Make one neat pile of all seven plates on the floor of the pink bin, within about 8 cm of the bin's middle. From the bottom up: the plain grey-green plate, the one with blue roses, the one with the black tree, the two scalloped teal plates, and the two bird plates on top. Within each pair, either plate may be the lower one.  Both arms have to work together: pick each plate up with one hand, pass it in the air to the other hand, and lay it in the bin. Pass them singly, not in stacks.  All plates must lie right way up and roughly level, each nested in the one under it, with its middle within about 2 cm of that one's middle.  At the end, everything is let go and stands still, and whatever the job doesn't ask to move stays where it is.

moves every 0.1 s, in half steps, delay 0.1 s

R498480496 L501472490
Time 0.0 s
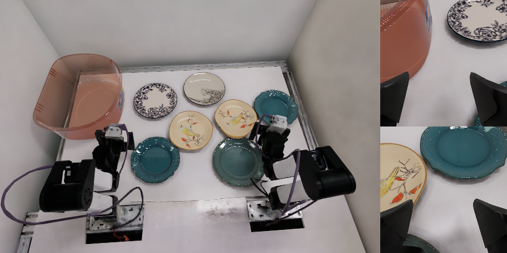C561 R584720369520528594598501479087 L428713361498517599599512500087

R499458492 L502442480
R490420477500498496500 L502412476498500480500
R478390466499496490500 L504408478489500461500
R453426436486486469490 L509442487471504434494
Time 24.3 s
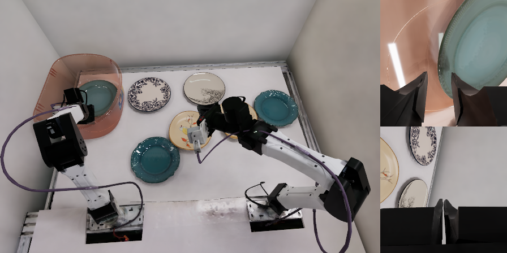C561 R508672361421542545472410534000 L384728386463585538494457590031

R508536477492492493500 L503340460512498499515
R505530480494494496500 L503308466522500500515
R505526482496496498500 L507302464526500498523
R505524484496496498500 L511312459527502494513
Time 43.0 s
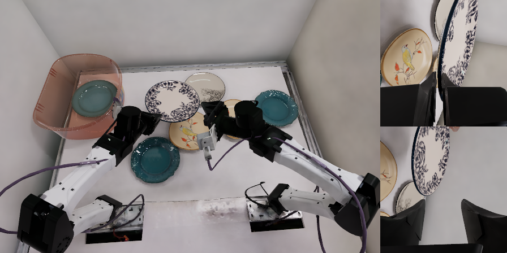C561 R513663355417532545480407530051 L462686366513553584532418548005

R559636567409542515500 L353422561523464486495
R550644578400544523500 L359416564525468486495
R542624575401544531495 L362408570529468486495
R538598575405544539495 L362400580531470488495
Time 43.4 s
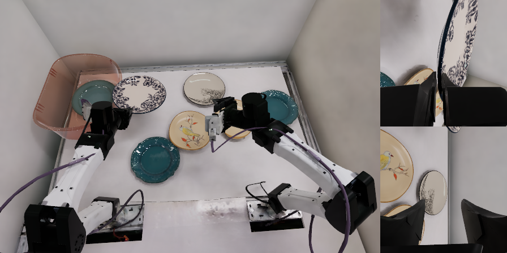C561 R523679368423542548499423564050 L435686371491555583519419556005

R536576577408546543494 L359394584533468490495
R534570579410546545500 L353390587537468493495
R532576575410546545500 L351386589536468495495
R533580571408546545500 L347386591538468499495
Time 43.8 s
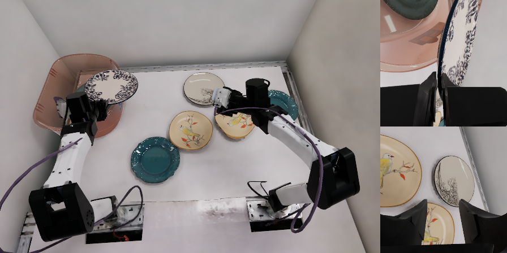C561 R529685384426543551529452583044 L410684379473557578505420560005

R535582571406546545500 L357394588526474500495
R537582569406548545500 L367406582512478501495
R537580569404548545495 L399418569504486500495
R537586563402548545495 L428434551498492500495
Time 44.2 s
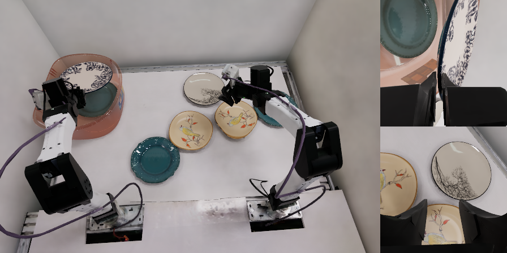C561 R535692400428545553554490583043 L388679389462559571497422562005

R538590559400548547495 L466450530
R538592555398550546500 L487456519506500498495
R540594551396550546500 L497454516514500499495
R538592551394550548500 L494444522520500500495
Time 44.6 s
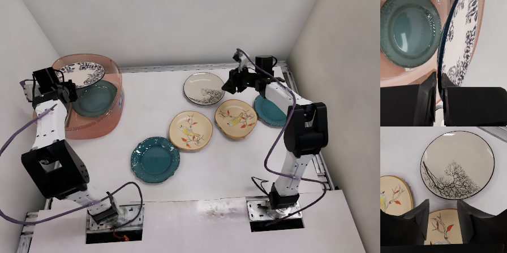C561 R540699416430547553569529566039 L384681389462566565496429570005

R538592551394550548500 L492434527524500500495
R538594549394550548500 L492430529526500502495
R535592539398546546495 L492434529526500502495
R532588528403542543495 L494448524522498502495
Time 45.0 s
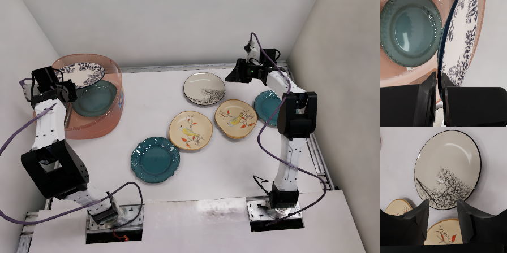C561 R546707431431549553570562535037 L383678390461564567496427568005

R524576506415534534500 L497464518518500499495
R515564491428526527500 L499474512512500499495
R506554472442516520500 L501480508508500501495
R502546468455508513500 L500486504
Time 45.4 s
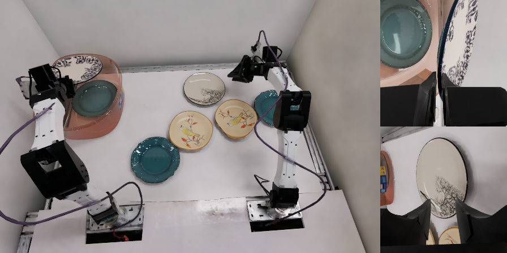C561 R549711437431552550564576509034 L383675392461560570495423563005

R503544466463506509500 L500490502
R504546468467504506500 L502494500
R506548468469504506500 L502496498
R506548468470502504500 L502496498
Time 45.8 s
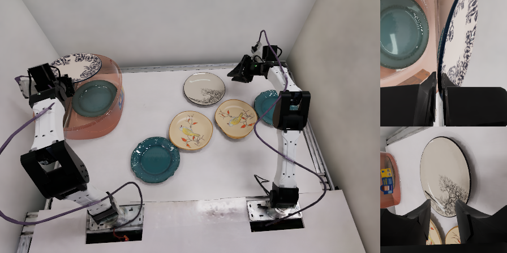C561 R549711437430553549563578506034 L383674393461559571495422562005

R506546470472502504500 L502496498
R506540474476502502500 L502496498
R503522482486502501500
R501502490
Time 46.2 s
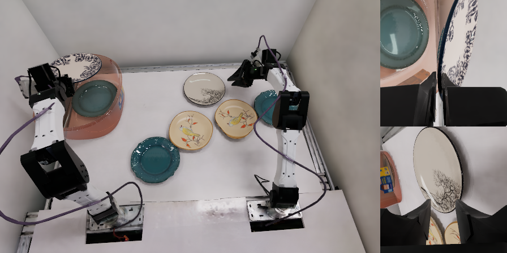C561 R550718433430557543562579495034 L383674393461559571495422562005

R498494496
R498494498
R498494498
R498494498
R498492498
R498490500
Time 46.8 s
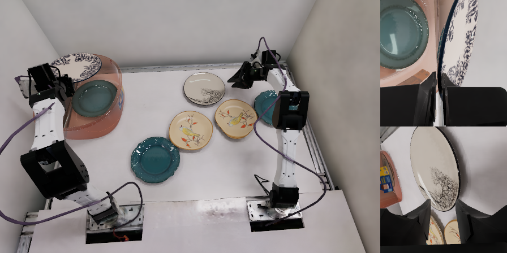C561 R550719432430558542561579494034 L383674393461559571496422562005

R498484504
R498480506
R498480506
R498480506
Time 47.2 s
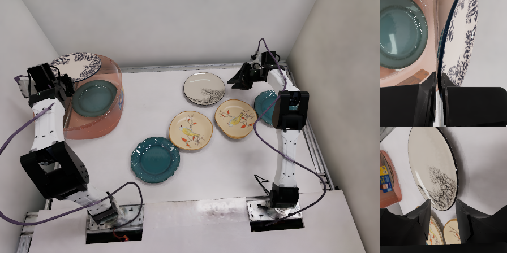C561 R550719432430558542561579493034 L383673393461558571496422562005

R498482506 L500504500
R500488504 L500504500
R498496502 L500504500
L500504500
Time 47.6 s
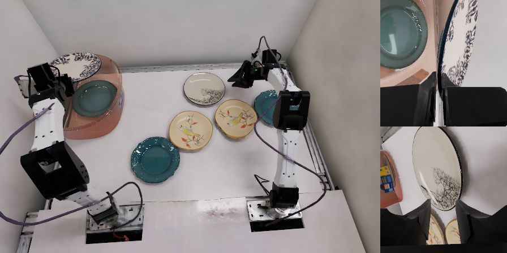C561 R550716433430557544562579496034 L383673393461558571496421562005

R498506500 L500504500
R500506500 L500506500
R502504500 L500506498
R500504500 L500506498
R500506500 L500506498
R500504500 L500506498
R502504500 L500506498
R500504500 L500506498
R496518500 L500518500
R492530497 L500530500496500498495
R488556497 L502564500492500497495
R484582495 L502600502488500497495
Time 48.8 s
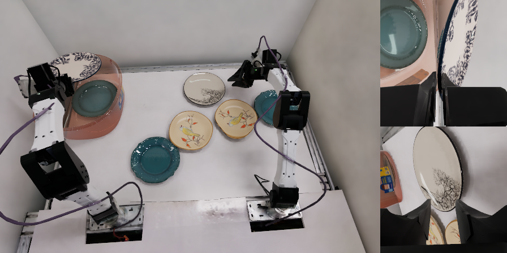C561 R550718433430556544562579497034 L383673393461558571496421562005

R484582495 L504636502484500497495
R484580499 L504660504480500497495
R490578501 L505668510480502498495
R496584500494502500500 L507668515480502498495
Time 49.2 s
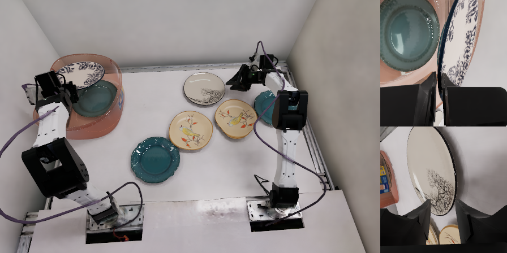C561 R548722433430555545561579499034 L383689392461564566494426567005

R498584494490502499500 L507652511484502501495
R499580490488502499500 L507636509488502501495
R493568489488502499500 L506608502494500502495
R487558491490502499500 L504590498
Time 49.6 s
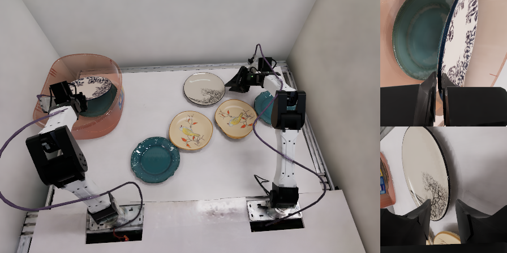C561 R548727434430555545561579499034 L383707393462569562494431573005

R472556494490502499500 L505578490496500502495
R458558493488502499500 L507572484494502500495
R454558493488502499500 L508572475488502499495
R460558495488502499500 L509576467484502499495
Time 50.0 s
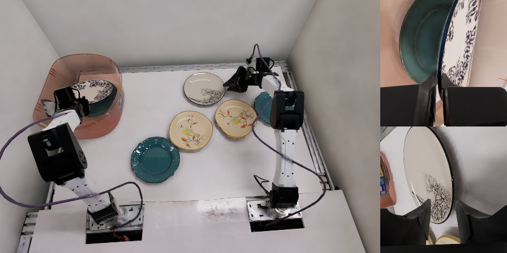C561 R543727434429554545561580500034 L383711392461568562495431572005

R478556496488504497500 L509582463480500497514
R488558495488504497500 L509586461478500496500
R492558495488504497492 L507590466474500496500
R492556495488504497492 L509606461468500494491
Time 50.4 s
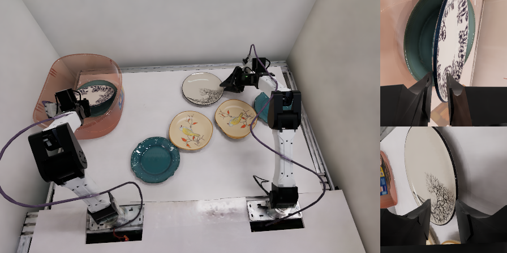C561 R542727434429554545560580500032 L383712391461568562496431572018

R492556495488502497469 L511616463462500493490
R492552495490502497474 L511618467460500493492
R492546495492502497484 L510600471464500493500
R498524498 L512582475468500494500
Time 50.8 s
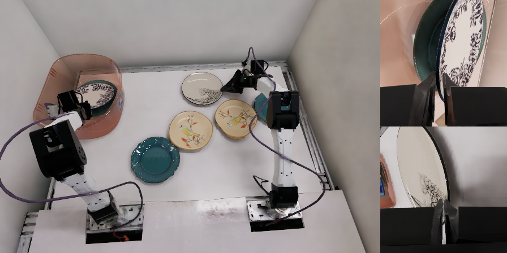C561 R539731433428555543560580497000 L382719391461571558495436576007

R508518499496504496500 L516574471470500494500
R514516499 L520574471473502492500
R510504499496502500500 L522574474473502492500
R506492498498502504500 L522574476473502492500
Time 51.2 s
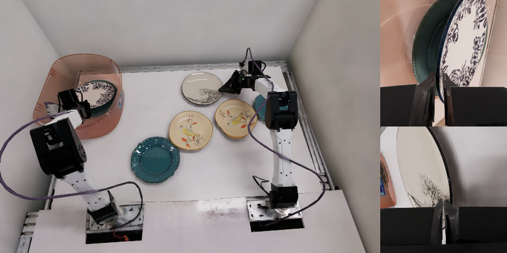C561 R538732433428555543560580497000 L382719392460572557495436577007

R502460500499502512500 L522572476475502492500
R498428502498500520500 L522572476475502492500
R498390504502500528500 L522572474475502492500
R496354506505498536500 L520572475475502492500
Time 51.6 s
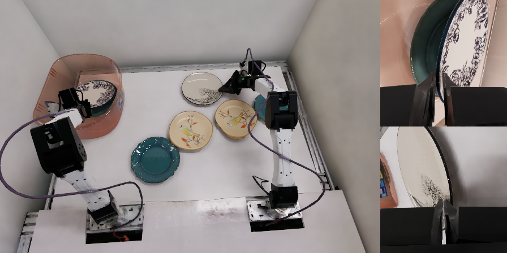C561 R538731433428555543558581493000 L382719393460572557495437577007

R496314506509496543500 L520572473475502492500
R495280508517496545500 L522572472475502492500
R492258497521496544500 L522572470475502492500
R487250485525496542500 L522572468475502492500
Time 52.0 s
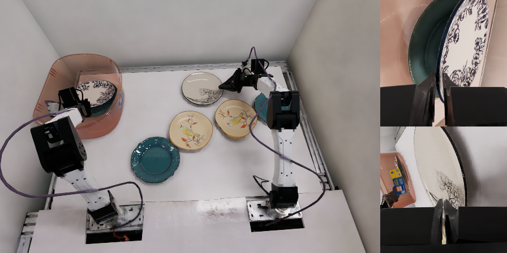C561 R538719434422546543545589488000 L382719394460572556495437578007

R478276442524498534500 L520566469477502492500
R471312406518498525500 L516548473481502493500
R458352368515502515500 L514534479486502495505
R449366354517504509500 L511524481488502495505
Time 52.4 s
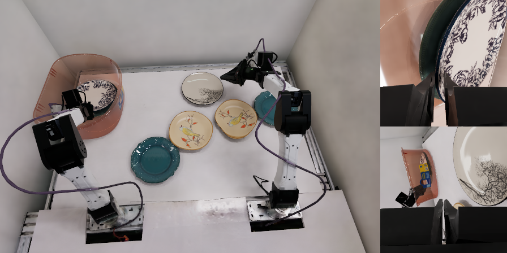C561 R536699424420537547535593488000 L383726392462577551494442582010

R436378343520506503500 L507514486492500497522
R435382345520508502500 L498498496498500500519
R443388351522512500500 L498494494498500500514
R451398354518514499500 L499500484
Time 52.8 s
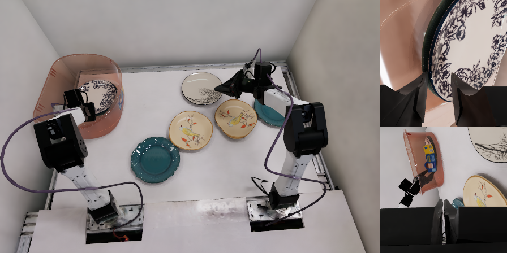C561 R526689397421538549537592488000 L384726392463578551495443582031

R458412366516516499500 L500482476
R461424379512516499500 L500464470494498498500
R475442412510514501500 L501428464496498498500
R487460439504512500500 L499392462500498500500
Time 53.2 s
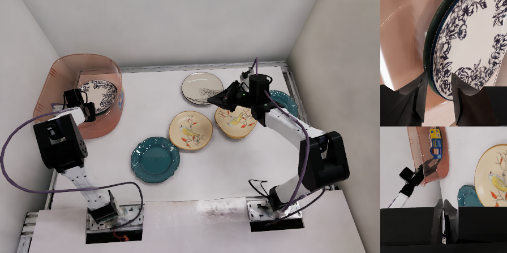C561 R518679377424536554538592492000 L385726390464580548494447584031

R500478468502510502500 L494344473514498503516
R505488482500508502500 L491312485524500504516
R509488487 L497304486528502502524
R505480486 L502312480526502500513
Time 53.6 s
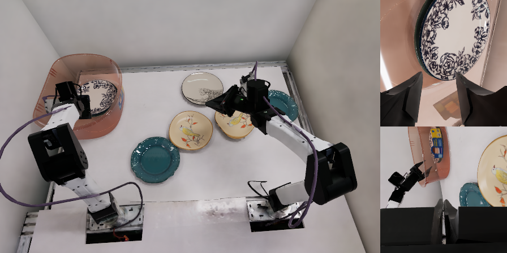C561 R518679375427538557539591489000 L386702389462575555496440580049

R501476484506498504500 L529346464524510496514
R501474484506498504500 L556374452523516494506
R501476484506498504500 L599412435523528490500
R499482490 L630440426523536490500
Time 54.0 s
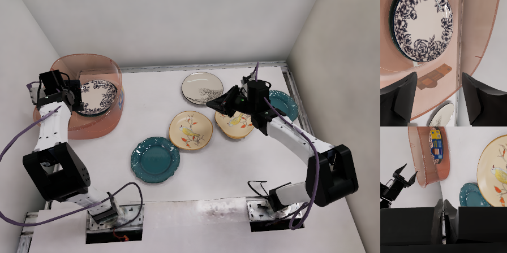C561 R519677374427537558538592490000 L391679385465566566500429570063

R496494494 L657472418521546488500
R496502498 L670480423523550488500
R496504500 L670478429525552488500
L666474430529550488500
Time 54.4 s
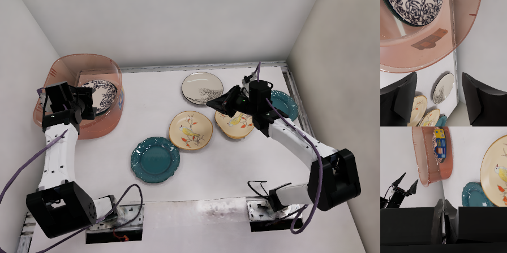C561 R518676373427536558538592491000 L415675372483561577511423563063

L663468434531550488500
L661468436531548486500
L659466436531546484500
L657468438529544484500
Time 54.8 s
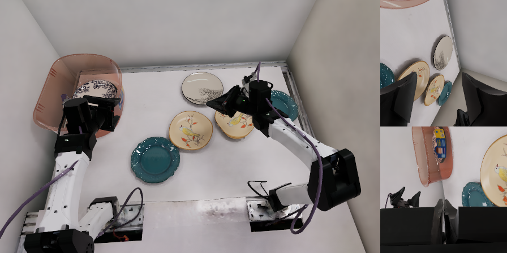C561 R518676373427536558538592491000 L441670360507550586523415548063

L641472442527540484500
L624472451525532484500
L582480470519518487500
L553486484515508489500
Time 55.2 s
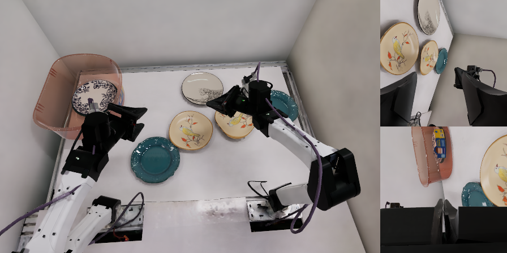C561 R518677373427536558538592491000 L464666349532540586528410532063

L518490501511498491500
L501496508509494493500
L495498510506494494500
L495500508506496494500
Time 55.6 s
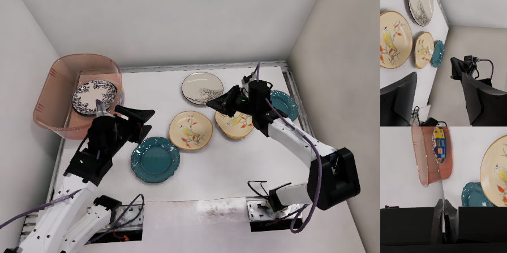C561 R518676373427536558538592491000 L467665349533538586527409530063

L498500506506498494500
L498500506506498494500
L498500506504498494500
L498494504504498496500
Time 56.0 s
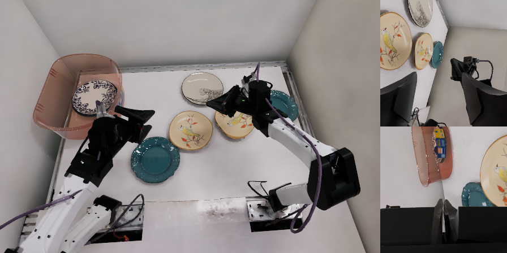C561 R518676373427536558538592491000 L467666349533537587526408529063

L500494504
hold
hold
L498504500
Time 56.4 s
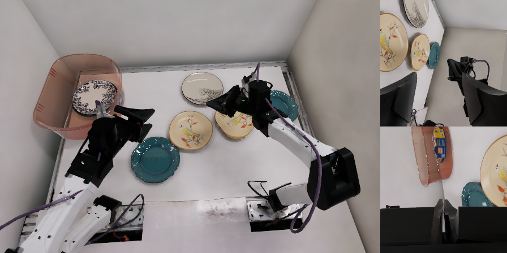C561 R518676373427536558538592491000 L467664350534534588525407527063

L498504498
hold
L498504498
L500504500
R514476497500500500514 L500504500
R526452496500498500505 L500504500
R543480535498496496507 L500504500
R556506578502494494500 L500504500
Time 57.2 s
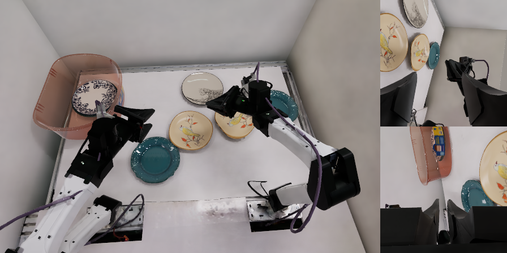C561 R519676373426537556538592489003 L467664349534534588525407527063

R565544617505492490509 L500504500
R562588629499488488507 L500504500
R557594627503484488510
R555574626509480491506
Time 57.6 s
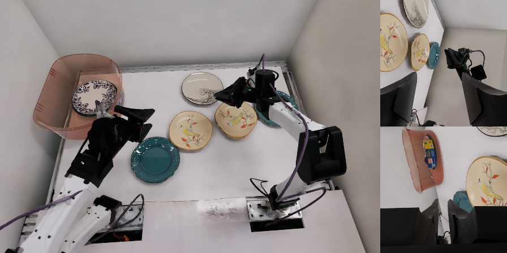C561 R529689392427544553543589484013 L467664349534534588525407527063

R555560628515480491509
R556560631513480491506
R561570625509482489509
R563582621503482488506
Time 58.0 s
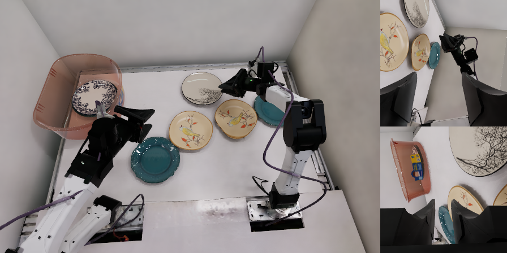C561 R537702415426544550547588492023 L467665349533535588525407527063

R560580605501484488509
R555574592499486490506
R544552557496488494500
R533532535494490496500
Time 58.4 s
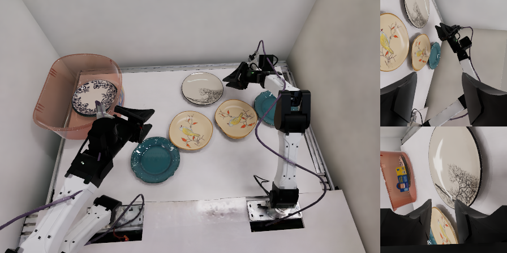C561 R544715433426547547552585497032 L467665349533535588525407527063

R523510508494492498500
R516496497496494500500
R515490493
R514490495
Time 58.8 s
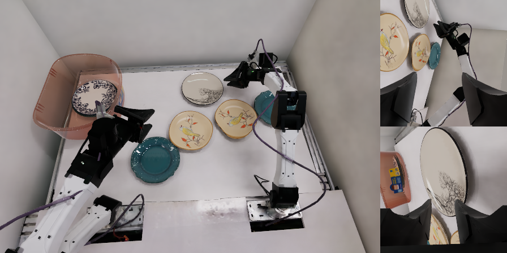C561 R545718435425549544553584497032 L467665349533535588525407527063

R514488497
R514488497
R514488499
R510494499
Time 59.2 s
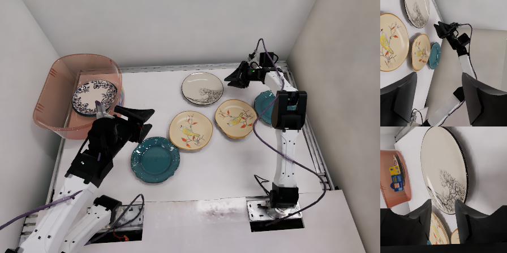C561 R546717434424549544553585497032 L467665349533535588525407527063

R504496498
hold
R496500500
R496500500
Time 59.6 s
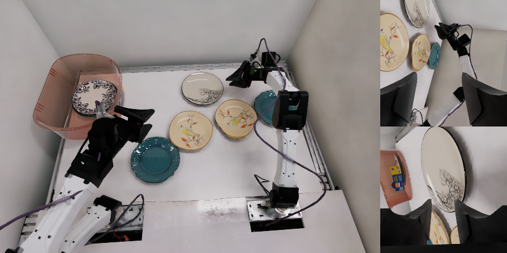C561 R547716434424549544553585496032 L467665349533535588525407527063

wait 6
R494514500
R492526497
R486552493
R483580487
R483586485
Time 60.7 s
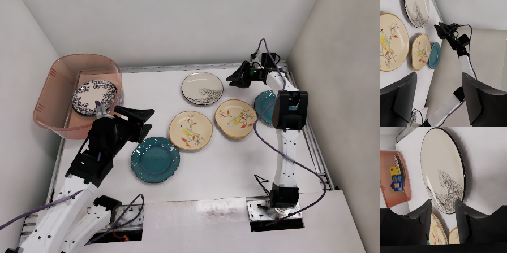C561 R547720434424548544553585498032 L467665349533535588525407527063

R485578491
R490564497
R496556500
R496546498
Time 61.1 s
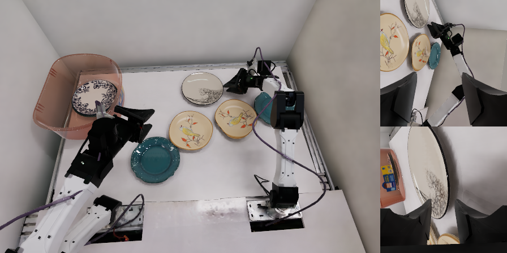C561 R545728433424548544553585499032 L467665349533535588525407527063

R496542496
R490534493494504500500
R484528495494504500500
R466522495492504499500
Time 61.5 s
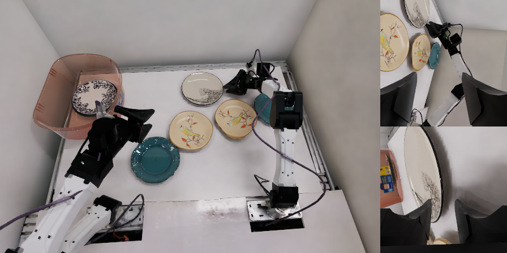C561 R545730434424547544552585499032 L467665349533535588525407527063

R452520496492502499500
R448522496492504497500
R454520501494504498500
R473516506496506498500
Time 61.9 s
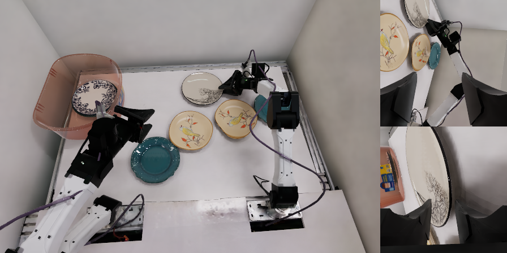C561 R537731433422547542552586499032 L467665349533535588525407527063

R493516510496508498500
R501512510498508498500
R503512510498508496500
R503510508498508496500
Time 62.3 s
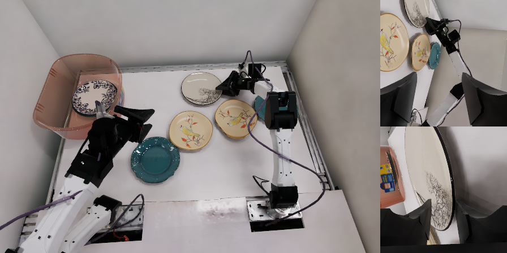C561 R536731433422547542551586498032 L467665349533535588525407527063

R503510508498506496500
R502508506498506498500
R500508504
R498504502
